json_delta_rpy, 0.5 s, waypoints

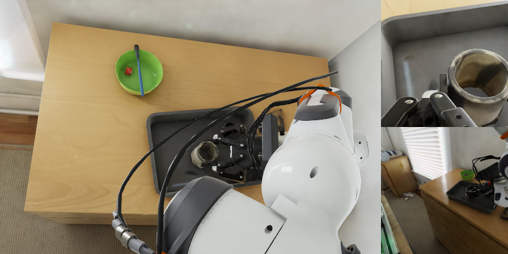R 500 -212 53, 1 85 -52, 100 -1 0, 53. Camera 287 4 850, 32 -20 -93, 4 -97 23

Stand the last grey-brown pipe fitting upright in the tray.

{"arm": {"position": {"x": 0.6, "y": -1.4, "z": -10.8}, "rotation": {"roll": 0.1, "pitch": -0.2, "yaw": 0.1}, "grip": 0.21}}
